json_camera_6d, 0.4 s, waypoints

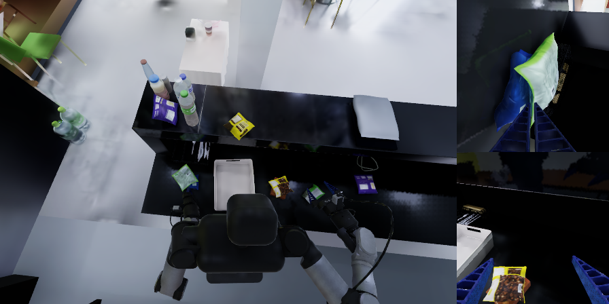R 463 180 987, -36 -73 58, 93 -32 17, 103. L -256 234 1215, -29 -59 75, -28 -70 -66, 7. Camera 1281, 1 -36 -93
{"right": {"position": [0.463, 0.180, 0.987], "rotation": [-0.064, -0.599, -0.798, 0.930, -0.325, 0.170], "gripper": 0.103}, "left": {"position": [-0.256, 0.234, 1.215], "rotation": [-0.914, 0.404, -0.037, -0.281, -0.696, -0.661], "gripper": 0.007}}

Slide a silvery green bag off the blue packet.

{"right": {"position": [0.463, 0.180, 0.987], "rotation": [-0.064, -0.599, -0.798, 0.930, -0.325, 0.170], "gripper": 0.103}, "left": {"position": [-0.256, 0.237, 1.217], "rotation": [-0.913, 0.408, -0.032, -0.290, -0.701, -0.651], "gripper": 0.000}}
